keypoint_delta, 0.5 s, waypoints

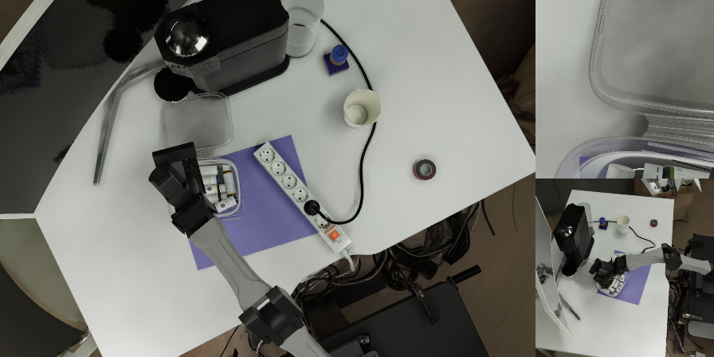R -202 1257 68, -23 83 51, 96 10 27, 34. Camera 1303, 0 100 6, 100 0 0

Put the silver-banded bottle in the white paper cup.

R500498501532505507466498489
